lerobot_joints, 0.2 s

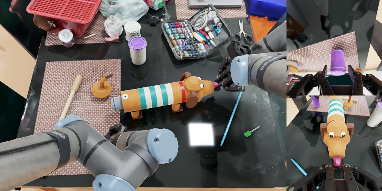R joints -83 -105 -122 -46 125 -95, 461 -235 76, -10 57 -82, 98 19 0, 20. L joints -129 -91 -140 -54 128 65, 246 150 63, 22 60 -77, -94 34 0, 62. Camera 1 -7 854, 48 3 -88, 1 -100 -2
{"right_j1.pos": -83.2, "right_j2.pos": -104.7, "right_j3.pos": -121.8, "right_j4.pos": -46.4, "right_j5.pos": 124.8, "right_j6.pos": -95.2, "right_grip.pos": 23, "left_j1.pos": -128.8, "left_j2.pos": -90.6, "left_j3.pos": -140.2, "left_j4.pos": -54.5, "left_j5.pos": 127.6, "left_j6.pos": 65.3, "left_grip.pos": 70}

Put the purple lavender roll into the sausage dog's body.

{"right_j1.pos": -83.2, "right_j2.pos": -104.7, "right_j3.pos": -121.8, "right_j4.pos": -46.4, "right_j5.pos": 124.8, "right_j6.pos": -95.2, "right_grip.pos": 0, "left_j1.pos": -128.2, "left_j2.pos": -91.1, "left_j3.pos": -141.2, "left_j4.pos": -52.6, "left_j5.pos": 127.7, "left_j6.pos": 66.0, "left_grip.pos": 71}
